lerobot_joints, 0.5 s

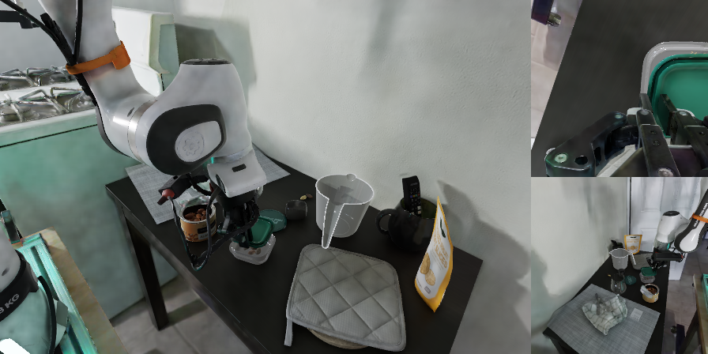R joints 17 0 -38 -163 -24 172 69, 373 -116 81, 12 -10 -99, 91 42 7, 15. Camera 91 -429 502, 61 58 -54, 70 -71 4
{"j1.pos": 17.2, "j2.pos": 0.4, "j3.pos": -37.6, "j4.pos": -163.4, "j5.pos": -24.4, "j6.pos": 172.3, "j7.pos": 68.6, "grip.pos": 16}

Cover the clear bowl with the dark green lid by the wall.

{"j1.pos": 15.7, "j2.pos": 6.1, "j3.pos": -33.1, "j4.pos": -163.0, "j5.pos": -12.4, "j6.pos": 177.0, "j7.pos": 60.9, "grip.pos": 1}
